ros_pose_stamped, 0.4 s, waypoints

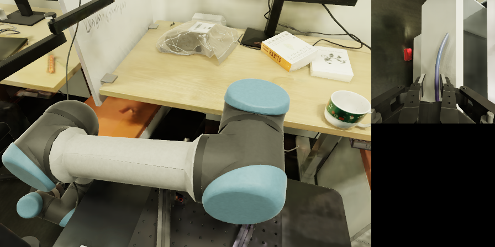R 672 -93 103, 16 -63 -76, -19 -78 60, 24. Camera 82 366 1053, 10 -70 -71, -99 -14 0
pose: {position: {x: 0.6721, y: -0.0928, z: 0.1029}, orientation: {x: 0.937, y: -0.065, z: 0.105, w: 0.326}}
gripper: {position: 0.0241}

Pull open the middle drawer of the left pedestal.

pose: {position: {x: 0.6785, y: -0.0634, z: 0.1031}, orientation: {x: 0.945, y: -0.055, z: 0.156, w: 0.282}}
